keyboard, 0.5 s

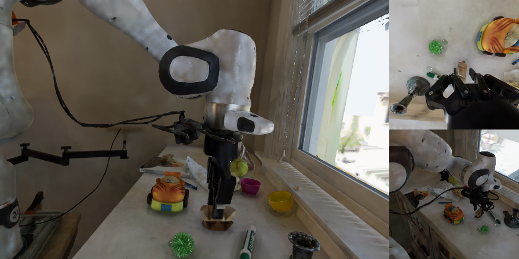R 61 221 432, -2 100 0, -12 0 99, 45. Camera 266, 1 14 99, 100 -8 0

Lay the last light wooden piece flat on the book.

> d1 f1 e1 x40
